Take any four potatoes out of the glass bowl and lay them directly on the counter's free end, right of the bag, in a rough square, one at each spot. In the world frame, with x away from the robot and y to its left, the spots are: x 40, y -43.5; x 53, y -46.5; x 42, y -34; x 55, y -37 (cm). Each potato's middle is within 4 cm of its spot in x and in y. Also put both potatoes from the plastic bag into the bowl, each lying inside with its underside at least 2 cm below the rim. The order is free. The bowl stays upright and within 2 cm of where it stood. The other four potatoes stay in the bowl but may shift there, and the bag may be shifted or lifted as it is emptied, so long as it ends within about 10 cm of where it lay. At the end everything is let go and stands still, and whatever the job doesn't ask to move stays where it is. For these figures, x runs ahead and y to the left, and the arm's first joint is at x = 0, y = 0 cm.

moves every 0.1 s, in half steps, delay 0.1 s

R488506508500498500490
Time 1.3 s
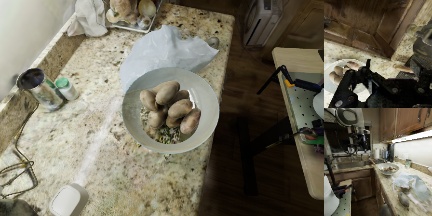C563 R576572285486596476512477403087e701501332

R476512514502496499490
R454520525501490497492
R444522528502488496500
R440524533502486496500
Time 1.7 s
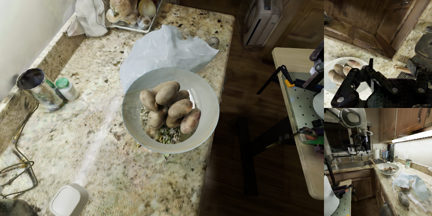C563 R569576290489596476518478404077e693497331

R442524531503484498500
R443524530503484498500
R443524533503484498500
R442524531502484496500
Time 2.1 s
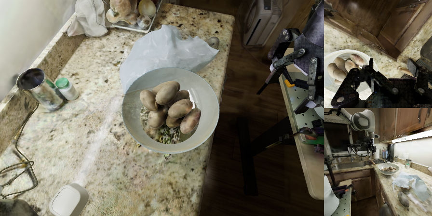C563 R559581295493597477528480406077e679493330

R443522533502484496500
R443522533504482495500
R443522530505480497500
R443524530503482498500
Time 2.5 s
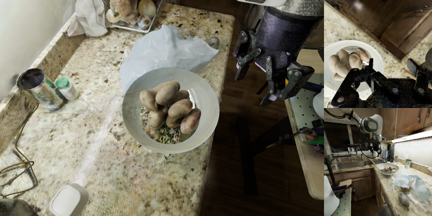C563 R547587302499598479539481410077e663491328

R444524532503482498500
R443524533505482497500
R442522531505482497500
R442524531505482497500
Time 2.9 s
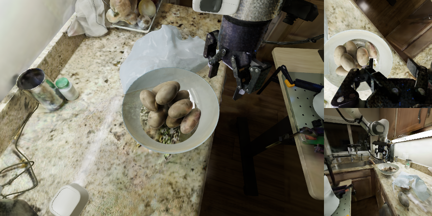C563 R535592309503598482551483416077e648492327

R446524534505482497500
R444522532503484498500
R443522530503484498500
R446522531503486498500
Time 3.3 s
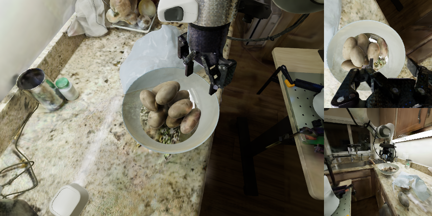C563 R522598316507599486563485424077e632496326

R451520528503488498500
R471510517502492499500
R477508515502494499500
R476508514502494499500
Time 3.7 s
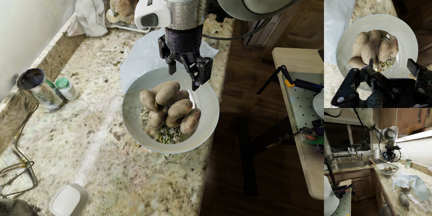C563 R515602320508599488567486427077e623500326

R472512516502494499500
R482508509
R490502507
R488502508502498499500
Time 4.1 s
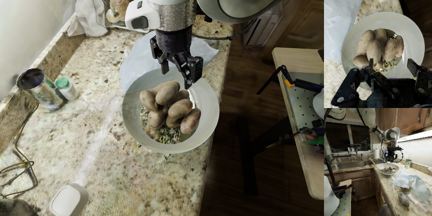C563 R510603323509599489569486429077e619503326

R485506510
R485508510
R492502506
R492502506
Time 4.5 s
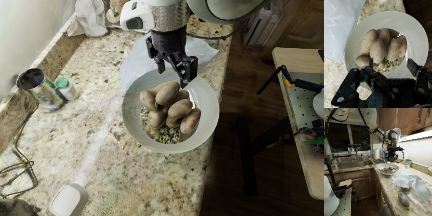C563 R508605324510599490570486430077e616504326

R489504505
R490506507
R495502503
hold
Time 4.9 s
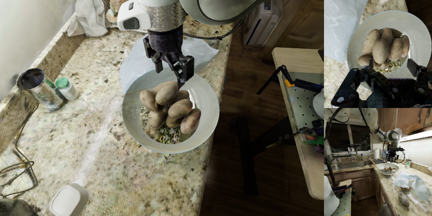C563 R506606325510599490570486430077e615505326

hold
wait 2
R494518502
R488538503
R482554505
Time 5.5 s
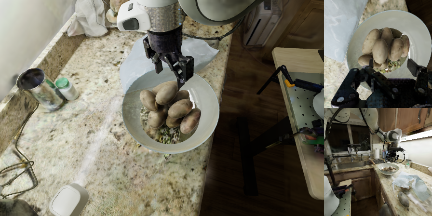C563 R506607325510599490570486430077e614506326

R483552504
R489544502
R491542501
R496528501
